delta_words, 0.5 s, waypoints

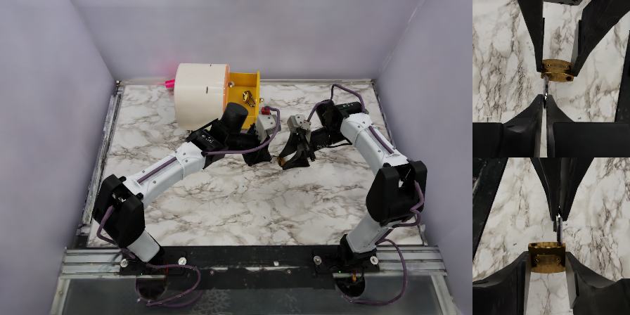R 148 764 419, -90 38 -22, -20 8 98, 37. L 101 748 423, 86 48 15, 27 -19 -94, 5. Camera 962, 0 87 49, 100 0 0

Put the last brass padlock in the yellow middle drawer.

R close 37 L left 1 up 8 near 3 tipnear 39 ccw 40 tipright 4 close 5
